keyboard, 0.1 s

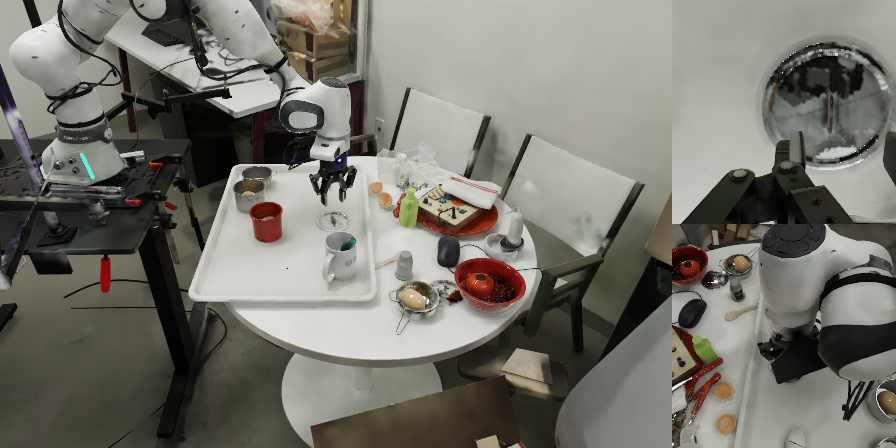R -8 747 1150, -1 100 0, 91 1 41, 48. Camera 828, 0 59 81, 100 0 0

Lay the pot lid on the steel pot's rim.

> f3 x20
